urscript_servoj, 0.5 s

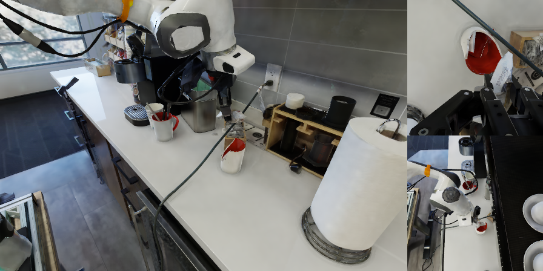R joints -4 12 -13 -100 12 127 18, 667 -176 241, 27 4 -96, 65 73 21, 24. Camera 249 -579 530, 53 66 -54, 78 -62 0
servoj([-0.0763, 0.2123, -0.2353, -1.7446, 0.2062, 2.2166, 0.3215])
rq_move(186)

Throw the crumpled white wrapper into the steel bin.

servoj([-0.0026, 0.1678, -0.1959, -1.7785, 0.2726, 2.2844, 0.5907])
rq_move(255)
